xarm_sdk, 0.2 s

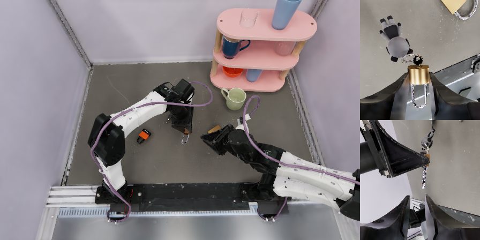R 173 -61 199, 71 54 -46, -27 -40 -88, 23. L 243 11 138, 6 -34 -94, -20 -92 32, 29. Camera -171 15 975, 48 3 -88, -1 -100 -4
right.set_servo_cartesian([173.2, -61.1, 199.1, -118.0, -7.7, -48.8])
right.set_gripper_position(216)
left.set_servo_cartesian([242.8, 11.4, 137.7, 161.2, -7.2, -10.0])
left.set_gripper_position(271)

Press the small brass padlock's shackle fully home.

right.set_servo_cartesian([170.4, -47.3, 188.7, -118.2, -7.9, -51.3])
right.set_gripper_position(227)
left.set_servo_cartesian([251.4, 10.4, 139.7, 161.5, -5.6, -3.1])
left.set_gripper_position(0)
